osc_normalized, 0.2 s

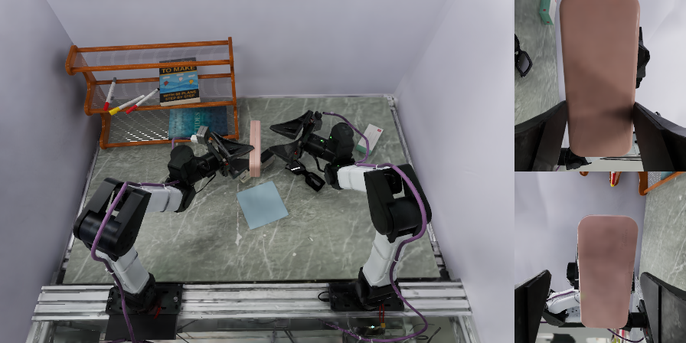R 408 -58 213, 50 87 0, -1 1 -100, 91. L 358 18 203, 55 -83 0, 2 1 100, 69. Camera -135 4 952, 50 -1 -86, -1 -100 1

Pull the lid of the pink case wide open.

[-0.011, 0.076, -0.013, -0.004, 0.008, 0.003, -1.00, 0.000, 0.000, 0.000, 0.000, 0.000, 0.000, 0.38]
